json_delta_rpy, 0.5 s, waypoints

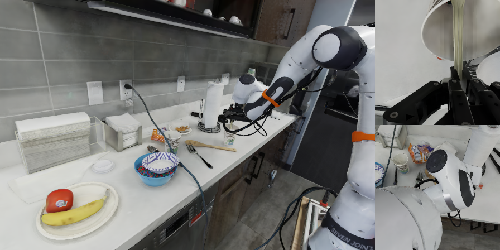R 572 -388 135, 27 -51 -82, 89 46 1, 9. Camera 184 639 532, 52 -76 -40, -79 -60 11

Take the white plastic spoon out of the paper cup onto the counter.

{"arm": {"position": {"x": 7.9, "y": -19.6, "z": 127.0}, "rotation": {"roll": -0.2, "pitch": 0.3, "yaw": 0.0}, "grip": 0.00}}
